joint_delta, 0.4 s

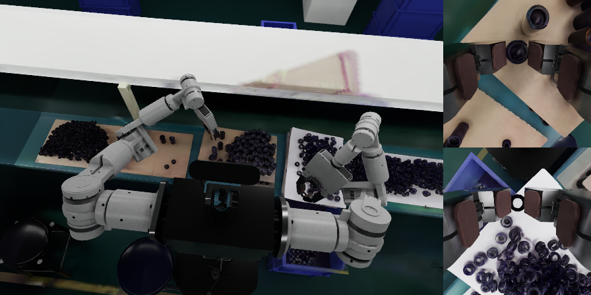R joints 145 -61 65 107 -100 135 -71, 248 -373 136, -13 16 -98, 76 64 0, 21. L joints -142 -93 146 -85 -46 102 -17, 555 89 92, 7 -21 -97, -78 -63 8, 32. Camera -184 -2 1309, 48 3 -88, 10 -99 2

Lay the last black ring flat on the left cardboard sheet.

R500500500500500500500499 L502501501499502498501520
